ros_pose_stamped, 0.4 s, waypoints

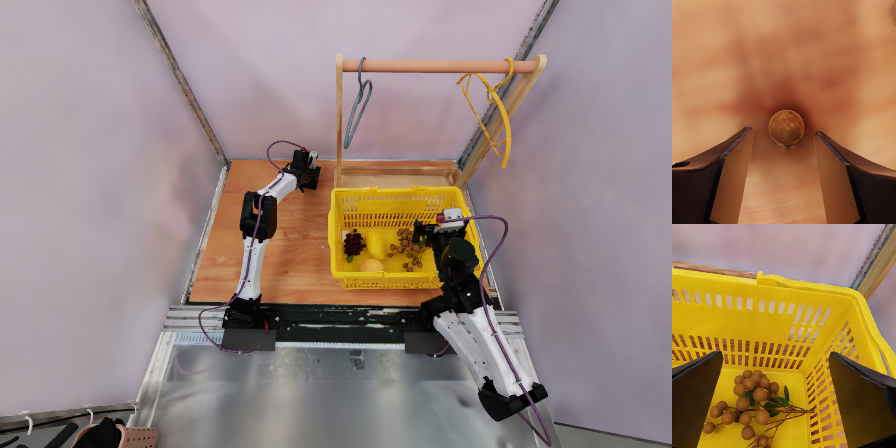R 243 -278 277, 100 2 -6, 2 -99 16, 89. L 589 143 24, 66 -18 -73, -27 -96 -1, 53. Camera -175 -4 956, 51 2 -86, 2 -100 -2
right_pose: {position: {x: 0.2426, y: -0.2779, z: 0.2769}, orientation: {x: 0.724, y: 0.063, z: 0.685, w: 0.049}}
right_gripper: {position: 0.0892}
left_pose: {position: {x: 0.5890, y: 0.1429, z: 0.0241}, orientation: {x: 0.921, y: -0.129, z: 0.364, w: 0.047}}
left_gripper: {position: 0.0531}

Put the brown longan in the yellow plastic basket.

right_pose: {position: {x: 0.2426, y: -0.2779, z: 0.2769}, orientation: {x: 0.724, y: 0.063, z: 0.686, w: 0.049}}
left_pose: {position: {x: 0.5971, y: 0.1381, z: 0.0185}, orientation: {x: 0.919, y: -0.129, z: 0.371, w: 0.047}}
left_gripper: {position: 0.0458}
